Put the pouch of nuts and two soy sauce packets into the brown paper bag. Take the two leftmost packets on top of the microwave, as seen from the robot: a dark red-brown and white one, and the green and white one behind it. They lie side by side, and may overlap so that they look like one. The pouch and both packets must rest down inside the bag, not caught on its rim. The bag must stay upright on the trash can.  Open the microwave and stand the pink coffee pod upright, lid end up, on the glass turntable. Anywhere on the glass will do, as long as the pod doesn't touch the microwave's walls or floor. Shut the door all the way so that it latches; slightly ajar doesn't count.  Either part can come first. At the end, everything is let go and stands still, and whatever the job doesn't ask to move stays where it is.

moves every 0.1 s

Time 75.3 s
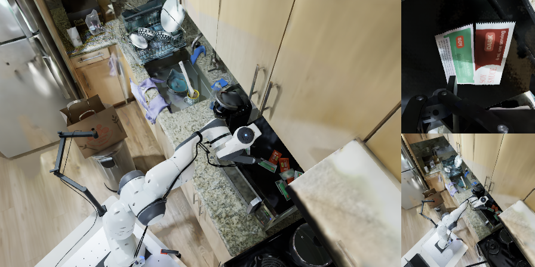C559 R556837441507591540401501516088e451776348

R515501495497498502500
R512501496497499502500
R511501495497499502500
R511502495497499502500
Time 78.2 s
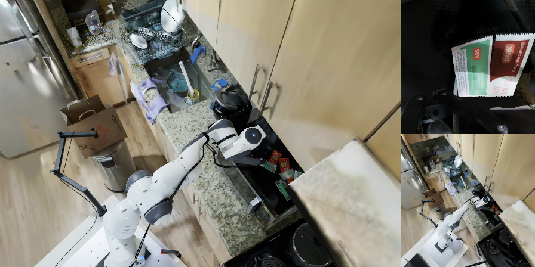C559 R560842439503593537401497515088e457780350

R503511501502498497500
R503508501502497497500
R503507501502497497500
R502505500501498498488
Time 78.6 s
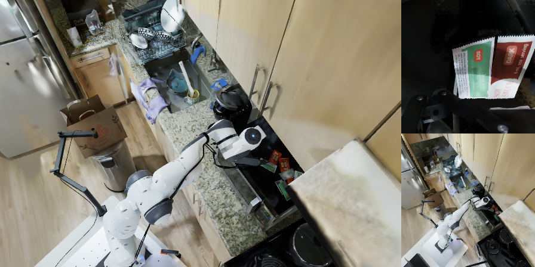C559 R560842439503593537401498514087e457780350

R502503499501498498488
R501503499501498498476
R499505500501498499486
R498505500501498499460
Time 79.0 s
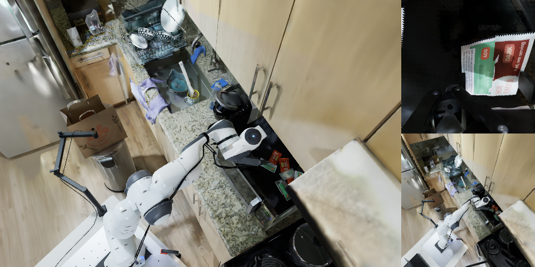C559 R561841438505593537401499515066e457779350

R497508500501497499460
R497508501501497499460
R497508501501497500460
R497508501
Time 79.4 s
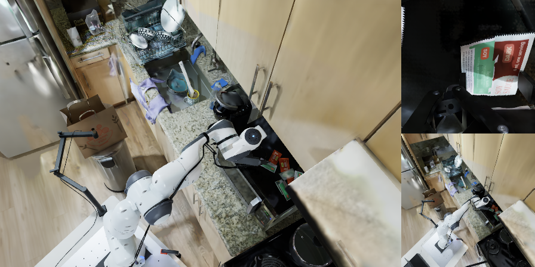C559 R561841438505593538401499514065e457779350

R497508500
R497508500
R498508500
R498508500
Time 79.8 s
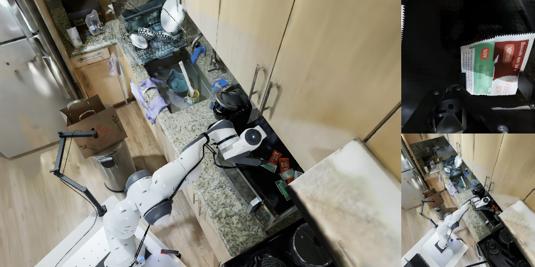C559 R561841439504592538401499513065e456779349

R498508500
R498508500
R498498500
R498489499
R493473497500500497490
R489458495500500495490
R483441490499500491490
R477432485498500488490
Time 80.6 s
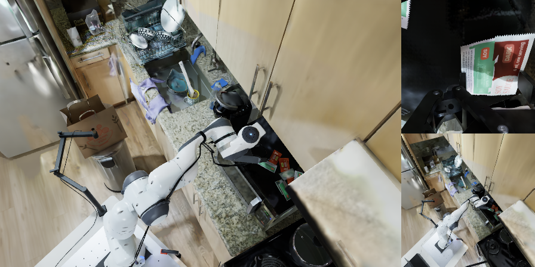C559 R560832438509592539401504512065e453777348

R472429482498500486490
R469430480498501485490
R476451484498502489490
R485471488499502493490
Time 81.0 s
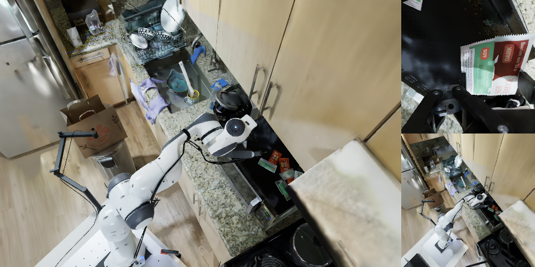C559 R552814434519590539402516510065e441771343

R495488493500503496490
R502496496500503498490
R506497498500503498490
R506494499500503498490
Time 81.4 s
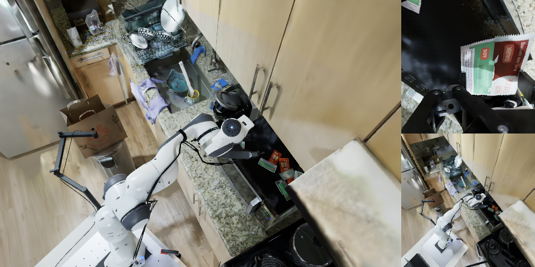C559 R551814433520590538402518510065e439770342

R505492499501503498490
R503493500
R501494500
R500496499
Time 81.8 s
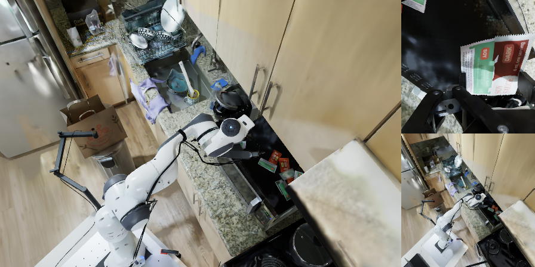C559 R552813433522590538403519512065e438770342

R500497500
hold
hold
hold
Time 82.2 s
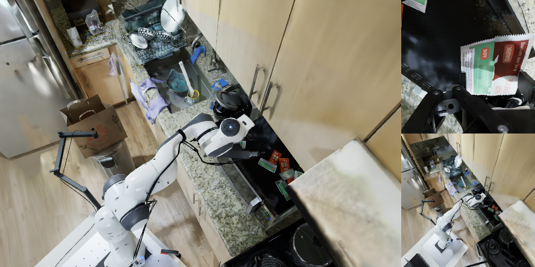C559 R551812433523590538403519513065e438770342

hold
R497501507499498500490e502501502
R488504525498494499490e504502507
R472509553497487498490e506504514
R451515586496479497490e509507523
R429521615495471495490e511510533
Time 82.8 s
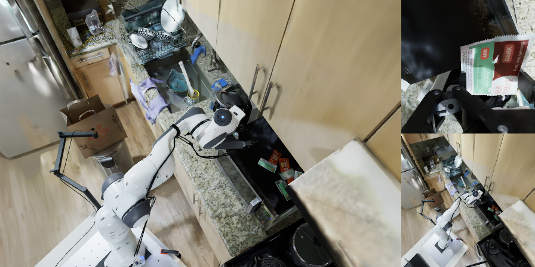C559 R540814448520590538402521499065e438771345

R447518590496477496490e512510528
R430521601496472494490e511512534
R406524613496467493490e507515541
R425519590497473494490e506513534
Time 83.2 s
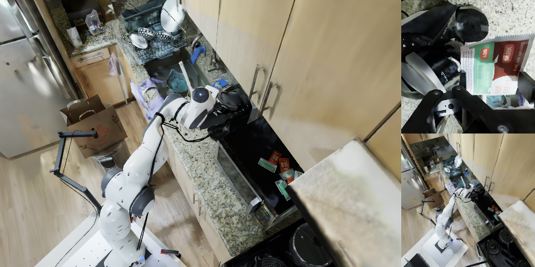C559 R513820478514591538408526471065e438773354

R392523604497467493490e500516542
R362526609498461492490e493520549
R391520584499469494490e495517539
R358524587500464493490e486520545
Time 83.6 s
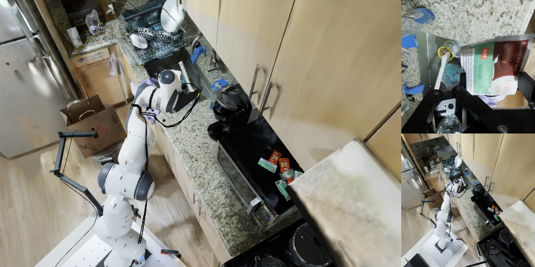C559 R472827505507592539425531442065e434777365

R409516556500475495490e492516532
R370521561501468494490e482520538
R409515543501476496490e488516529
R362521546501469495490e476520535
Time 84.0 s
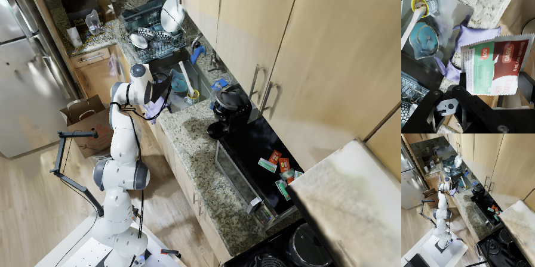C559 R435832519502592540445534424065e427780373

R402515532501477496490e484517527
R362520531502470495490e472521531
R334523522503465495490e463524532
R369519516502472497490e470520526
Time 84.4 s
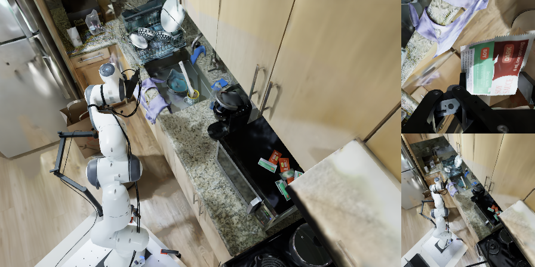C559 R391838523495591541470537412065e418785380

R357521506502471497490e465522525
R363520498503471497490e464523522
R363519491504471497490e463523519
R379518487503474498490e466521516
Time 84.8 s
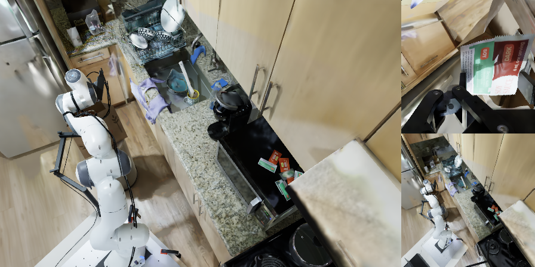C559 R348843518488591540496540408065e407789384

R416513491502481499490e476517513
R459507500502488500490e489513510
R489503508501493500490
R502501510501496501490
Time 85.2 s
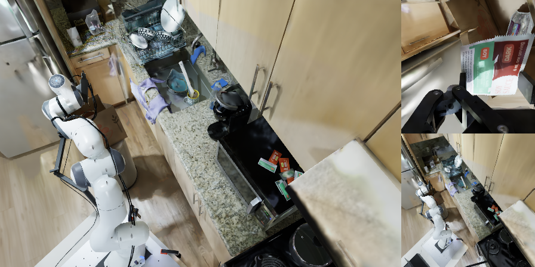C559 R332846515485590540507541409065e401792385

R503501509500497501490
R501501506500497501490
R499502505500497501490
R499502503
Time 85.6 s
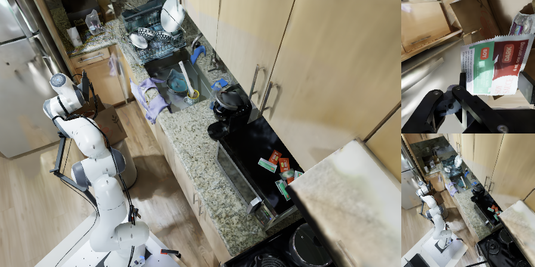C559 R333846516484590540508542409065e401792386

R499502502
R499501501
hold
hold
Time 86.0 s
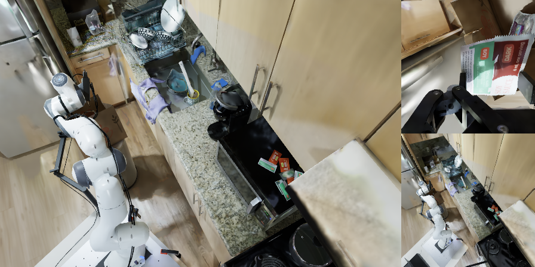C559 R333846517483590540509542409065e401793387

hold
hold
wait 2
R498514500499506499490
R495528500498513497490
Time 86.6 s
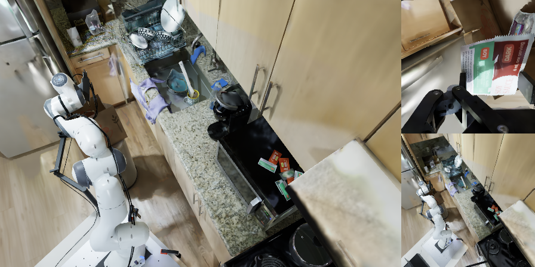C559 R332847517483590540507541409065e401794387

R493542500498519495490
R492549500498522494490
R492550501498524493490
R495547503499525493490
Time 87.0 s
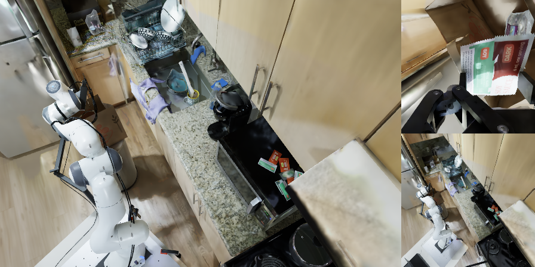C559 R329860516493592539495539408065e396797389

R497545504499525493490
R498544504498525493490
R499543504496522495490
R500543505494519497490
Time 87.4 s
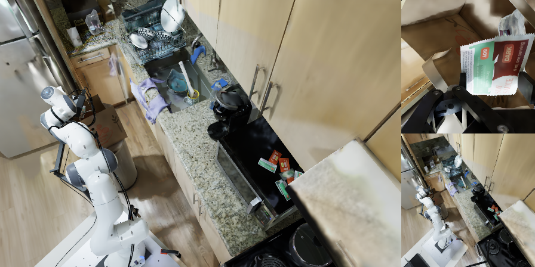C559 R326876515506594535475535410065e389807392

R503543506491514502490
R504544506488511506490
R504540505487508508490
R503536503487506509490
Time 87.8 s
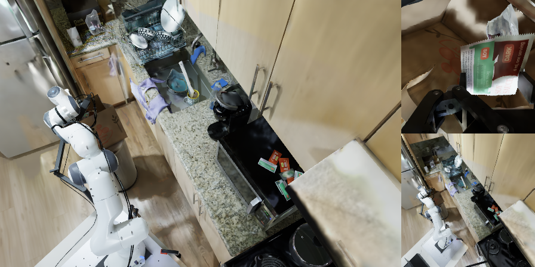C559 R328890516504597524465524409065e386818397

R500522502491503507514
R498511501494502504510
R497502499497501502510
R496497497
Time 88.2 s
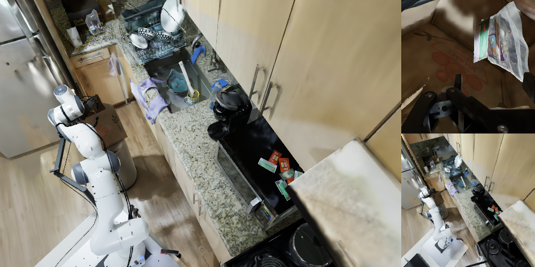C559 R328895518500598519462518409075e386825400

R497481496503499495500
R498465495508499490500
R502450495512497487500
R506439494514497486500
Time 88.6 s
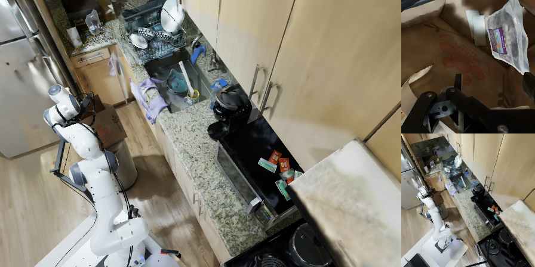C559 R326889518503597524466523409075e385824399

R515435493511497489500
R524436492508497493500
R531439493504495496500
R535442492501493498500
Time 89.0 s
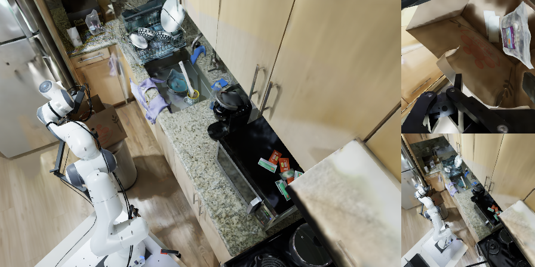C559 R326869518506594534471534410075e386812394

R535444491498492500514
R531446487496491502514
R522463486496493501510
R513480486497496500500
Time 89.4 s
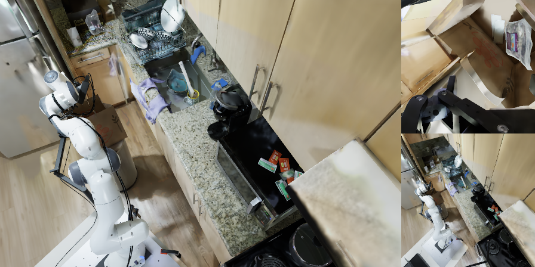C559 R336851519501594534479534408088e392804392

R506495487497498499500
R502503488497499498500
R503504489497500498500
R504502490
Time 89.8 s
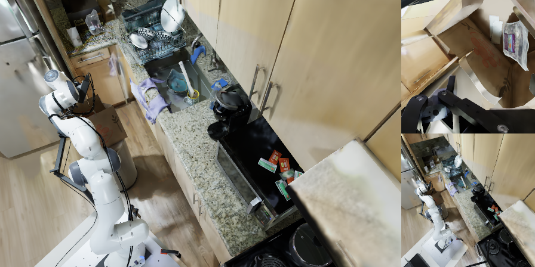C559 R336851518501594533480532408088e393803392

R503500492
R503498493
R503497495
R502498497
